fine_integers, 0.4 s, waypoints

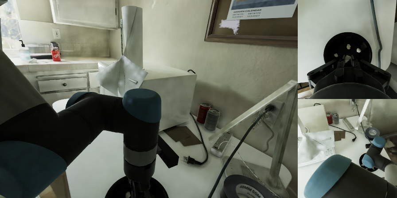R 406 -291 71, 0 -1 -100, -17 -99 1, 20. Camera 251 -500 471, 58 72 -38, 80 -60 7
40638,-29068,7121,31243,-2637,12,2010

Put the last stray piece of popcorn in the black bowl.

40625,-29005,3773,31307,-2645,-38,3122
